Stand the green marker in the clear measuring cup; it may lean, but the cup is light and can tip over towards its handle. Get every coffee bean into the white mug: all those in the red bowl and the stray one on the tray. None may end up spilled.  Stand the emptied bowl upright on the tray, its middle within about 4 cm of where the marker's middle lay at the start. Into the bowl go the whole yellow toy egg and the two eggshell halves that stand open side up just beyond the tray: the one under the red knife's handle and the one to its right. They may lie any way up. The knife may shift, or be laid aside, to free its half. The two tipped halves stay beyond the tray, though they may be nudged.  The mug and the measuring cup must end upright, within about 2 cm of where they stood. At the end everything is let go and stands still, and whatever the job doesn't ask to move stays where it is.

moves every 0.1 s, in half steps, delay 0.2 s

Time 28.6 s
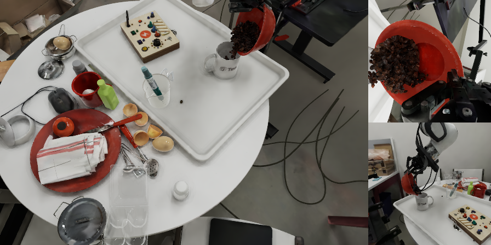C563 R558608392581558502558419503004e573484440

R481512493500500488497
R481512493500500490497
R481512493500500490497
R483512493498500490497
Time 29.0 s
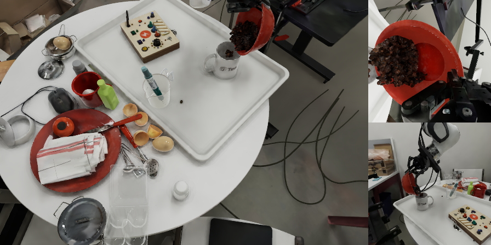C563 R557607392583556502556417503004e571486439

R483512493498500488497
R483512493498500488497
R481514493500500488497
R481514493500500488497
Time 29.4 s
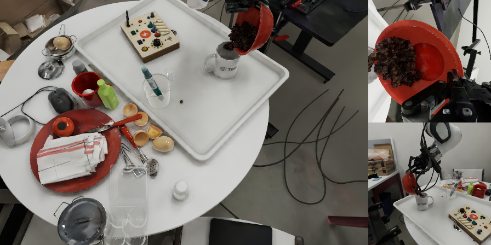C563 R556607392585553502553415504004e569487439

R480514491500500490497
R482514491498500490497
R482514491498500490497
R483514493498500488497
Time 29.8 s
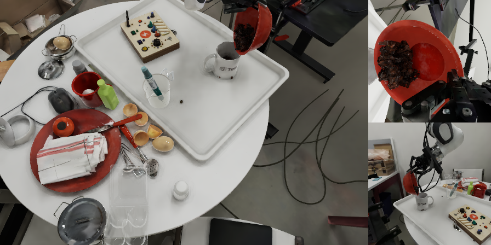C563 R555606392586550503550414503004e567489438

R483514493498500488497
R483516493500500488497
R480516491500500486497
R478514491499500484497
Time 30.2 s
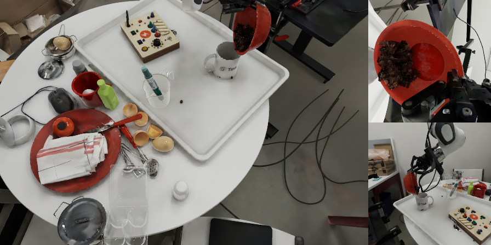C563 R554606392588548503548412503004e566491437

R472514490499500480497
R468514491498502478497
R462514490500502474497
R458516491499500470497
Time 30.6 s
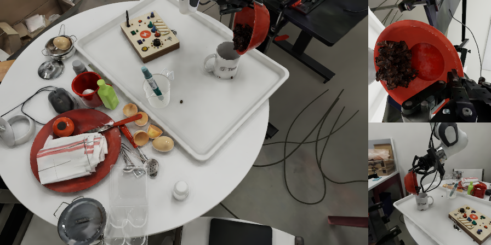C563 R552605392591541503541409503004e562495436

R456518489499500468497
R453520487499500468497
R458522489499500472497
R462524488500500474497
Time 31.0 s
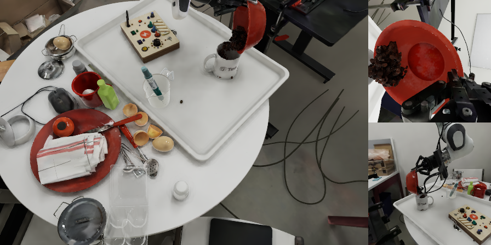C563 R547604392596529502529404503004e555503435

R472524488501500482497
R480522489500500488497
R488520490501500492497
R492516489501500494497
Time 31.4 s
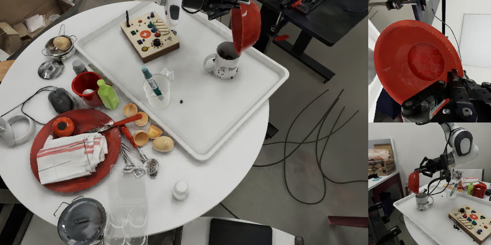C563 R544605392597523502523403504004e551509434

R492516491
R493516493
R493518495503502495497
R495514497
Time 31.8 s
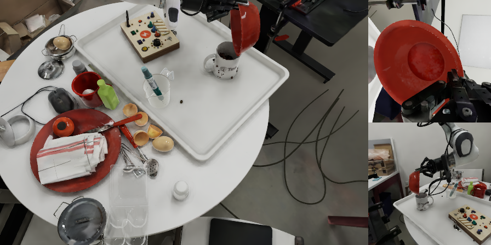C563 R543605391598522503522402504004e549512434

R497508496
hold
R500496498
R500494498
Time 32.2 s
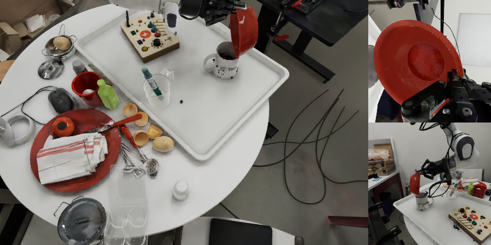C563 R543607391598520502520402503004e548515434

R502496500
R502496502
R505498503
R505498503
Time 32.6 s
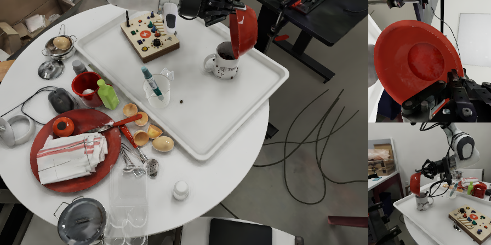C563 R542607391598520502520402503004e548515434

R505498503
R505498503
R505498503
R505498503
R505498503
R502498502
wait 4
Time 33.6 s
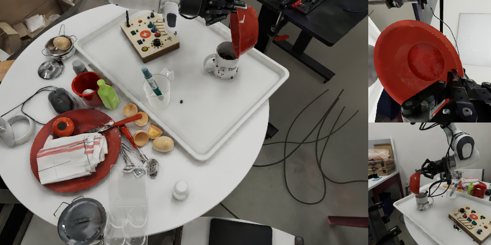C563 R543606391598520502520402503004e548514434

hold
R500504500
R510502500500500510497
R522500500499500518497
R553492503499498541497
R582480507498498561497
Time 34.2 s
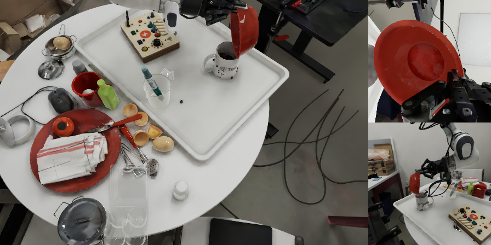C563 R544607390597524501524403502004e553508434

R604478513499496577497
R617476523498494587497
R612488530501498593497
R603504536503504593497
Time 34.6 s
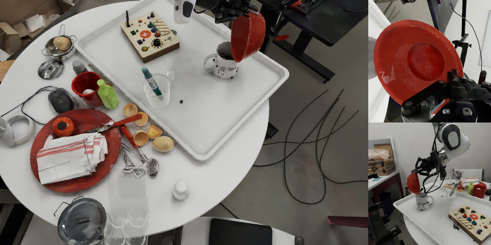C563 R553607387585552501552415503004e566492438

R560510543513522579497
R518510546521536565497
R464510542530556550497
R427510536537570541497
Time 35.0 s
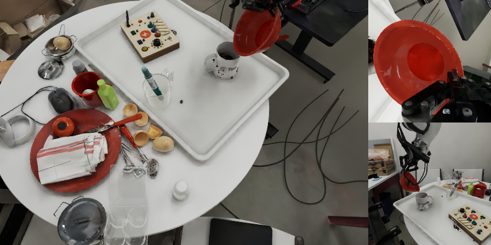C563 R565609390555584500583446490004e588473451

R407514527540578536497
R400518523542582532497
R398520519542582532497
R397522517544584531497
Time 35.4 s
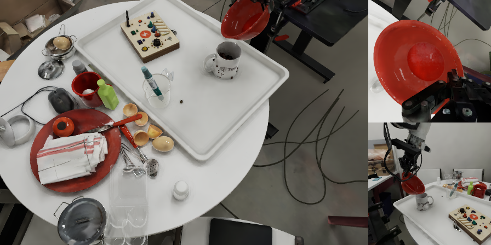C563 R557611394541591499580463453004e592470456

R397524515544584531497
R397528513543582529497
R392532510545582529497
R388534506546584531497
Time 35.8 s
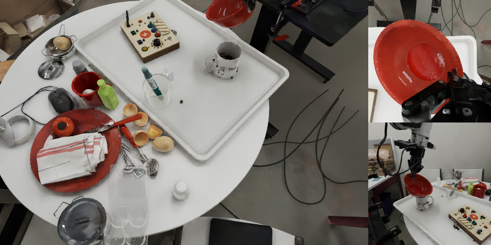C563 R545614398528596503555486417004e590471455

R383536505546584531497
R383536505546582531497
R385554501545576529497
R386572498545570525497
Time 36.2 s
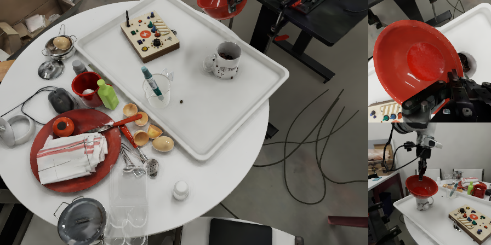C563 R532617400519597512514510401004e587474449

R396614495540556520497
R403648492535546516497
R416674492531534513497
R425688490524530512497
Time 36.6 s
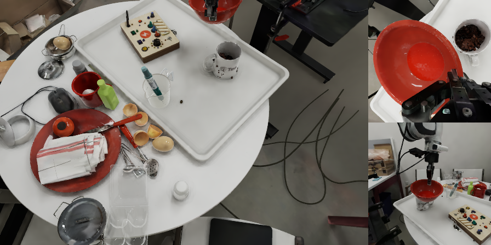C563 R520630401514596524477527406004e580485435

R446672493517520507497
R465650496511514504497
R479614495506508501497
R489584494
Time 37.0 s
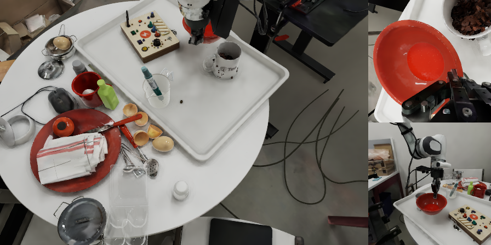C563 R515650403513594531467534412004e574497423

R492554491
R494536491
R494524491
R494520491
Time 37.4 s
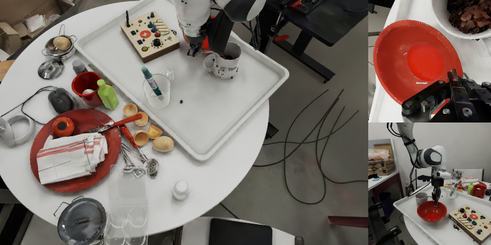C563 R516659404513594532465535413004e571504419

R494520491498500498527
R494520491498500498527
R494520491498500498525
R495520493498500498515
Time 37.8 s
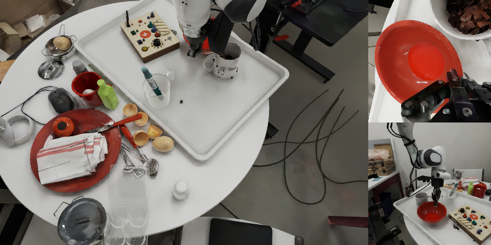C563 R515659404513594532465535413015e571505419

R495520493498500498506
R495518493
R493514495
R493510495
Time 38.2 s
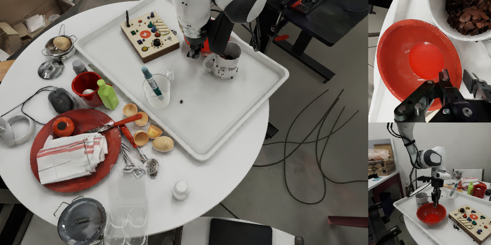C563 R516660404513594531465534413030e570505419

R495504495
R497500496
hold
hold
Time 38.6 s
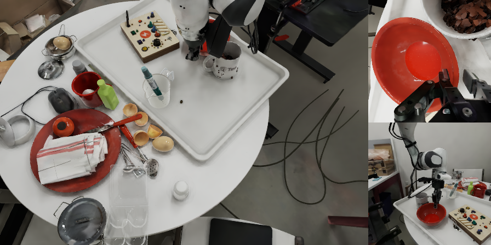C563 R515662403513594531464534413030e569507418

R502498502
R503498504
R505498503
R503498504
R503498504
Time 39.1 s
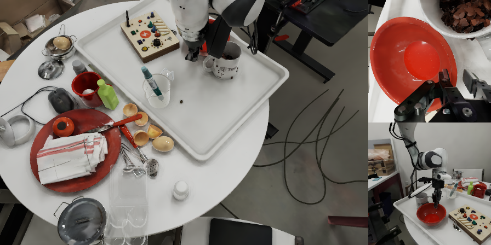C563 R515662403513594531465534413030e569507418

R503498504
R503498504
R503498504
R503498504
R503498504
R503498504
R502496502
R502496502
R502496500
R502496500
R502496500
hold
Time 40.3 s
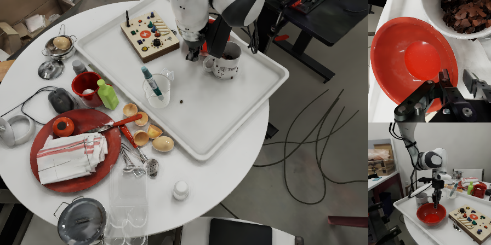C563 R515662403514594531465534413030e570506418

R502486500
R504476497
R502444488
R503418479498498502500
R490402449493488505500
R479398424486480510500
R464418390478468514500
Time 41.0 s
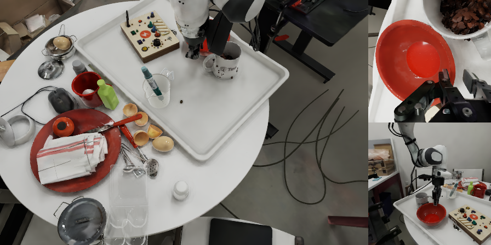C563 R514654399513595530466532412030e572503420

R450438368475458518500
R439464350469452521500
R433486339467450524500
R430520345471456523500
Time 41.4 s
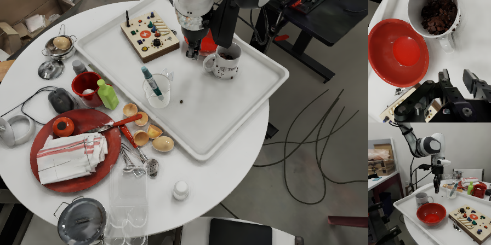C563 R510642381504598518479518404030e575498422

R425552354475462520500
R441572400482472515500
R460582442488480512500
R473566470493488509500
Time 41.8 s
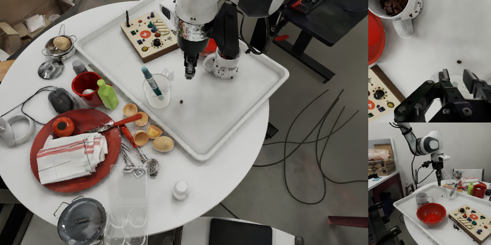C563 R504643361494600504497503400030e574501420

R480544479495492507500
R482522479497494505500
R482512479497496505500
R483510481497496505500
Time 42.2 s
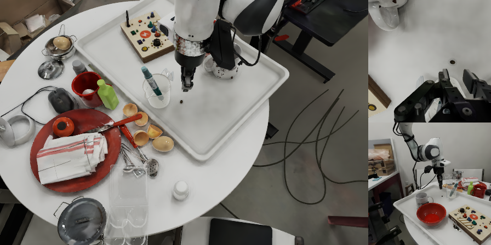C563 R502650360492600502501502400030e571507417

R485512484497496505500
R488514488
R491512493
R495508497
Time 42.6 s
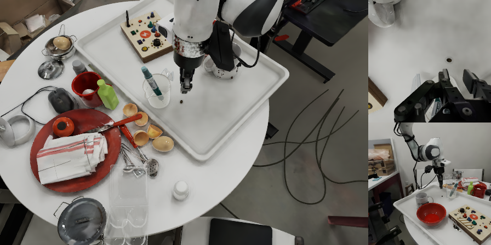C563 R501650358490600500502500400030e570508417

R498502498
hold
R502496500
hold
